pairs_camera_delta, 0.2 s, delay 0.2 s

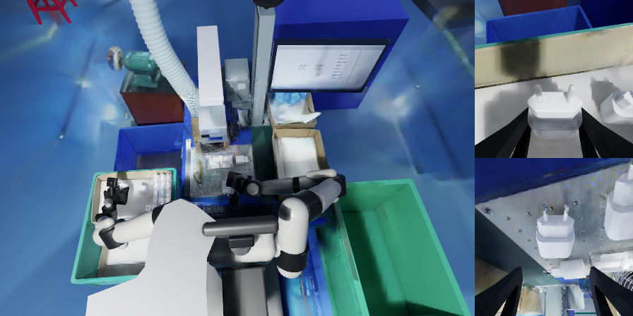R 16 103 1273, 12 1 99, -97 -21 12, 59. L -568 151 1362, 10 -43 90, 99 11 -6, 40. Camera 1226, 0 -50 -87

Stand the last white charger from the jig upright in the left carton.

R: position x=+0 y=+0 z=+1 rotation rx=-0.5 ry=-0.2 rz=-0.1 grip=+1 | L: position x=+2 y=+2 z=+7 rotation rx=+0.1 ry=+0.8 rz=+0.2 grip=-6
